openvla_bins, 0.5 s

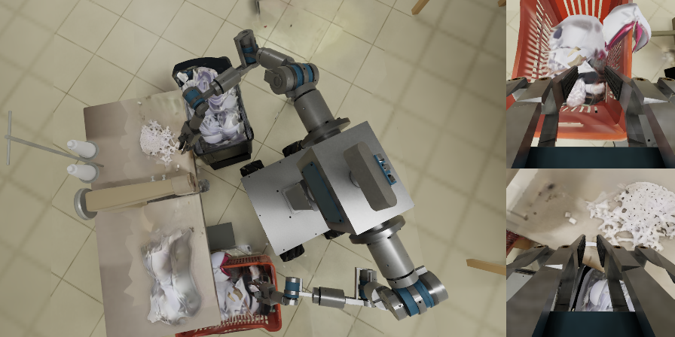R -361 -94 1378, -44 42 79, -57 -82 12, 20. L -9 626 1417, -47 22 86, -16 -97 17, 46. Base. Camera 1394, 0 -16 -99

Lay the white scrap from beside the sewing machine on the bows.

109 119 129 129 128 119 0 128 128 128 128 128 128 131 128 128 128
